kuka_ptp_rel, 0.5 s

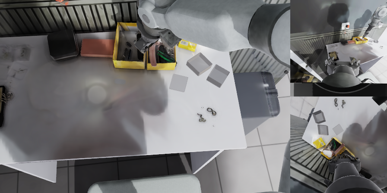R joints 60 81 -116 79 -42 44 -6, 597 -43 89, 24 7 -97, -63 77 -10, 25. L joints 133 -48 -112 -122 -52 35 49, 297 449 200, 75 -32 -58, -38 -93 2, 89. Camera 112 4 915, 36 -3 -93, -9 -100 0

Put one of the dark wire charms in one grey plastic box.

R: PTP_REL {A1 3.32, A2 -1.14, A3 -3.41, A4 4.42, A5 0.52, A6 -1.07, A7 2.18}
R: GRIP(25.3)
